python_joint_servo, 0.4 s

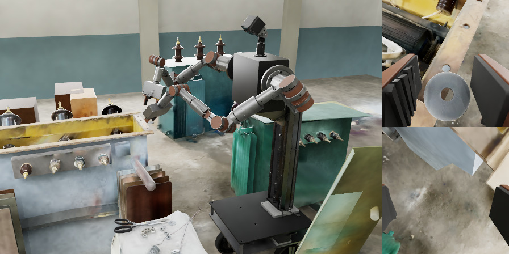R joints -62 44 98 -120 55 126 -9, 467 -449 310, 30 1 -95, 62 -77 18, 72. L joints -139 -112 139 -65 -22 65 -7, 539 -170 314, 30 -64 -71, -90 -44 1, 37. Camera 986 1739 978, -32 -88 -34, -94 34 0
right.servo_j([-1.074, 0.767, 1.705, -2.089, 0.957, 2.204, -0.149])
right.gripper.move(0.072)
left.servo_j([-2.429, -1.947, 2.421, -1.131, -0.389, 1.131, -0.115])
left.gripper.move(0.037)

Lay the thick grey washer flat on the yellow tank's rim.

left.servo_j([-2.488, -1.937, 2.502, -1.011, -0.473, 1.015, -0.141])
left.gripper.move(0.033)
